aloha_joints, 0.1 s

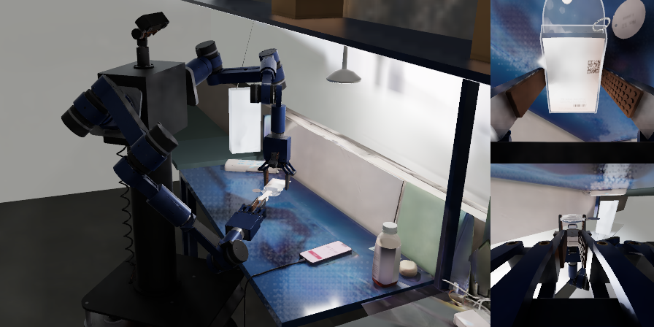R joints -40 53 -59 31 -75 -143, 421 -130 112, 5 99 13, -100 4 1, 15. L joints -12 86 -63 -106 80 20, 429 31 109, 0 0 -100, -100 6 0, 68. Camera 935 -1677 843, -32 88 -34, 94 34 0
[-0.214, 1.494, -1.105, -1.843, 1.390, 0.342, 0.90, -0.703, 0.928, -1.021, 0.540, -1.307, -2.492, 0.20]

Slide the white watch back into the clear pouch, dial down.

[-0.214, 1.494, -1.105, -1.843, 1.390, 0.342, 0.37, -0.695, 0.955, -1.030, 0.551, -1.266, -2.508, 0.00]
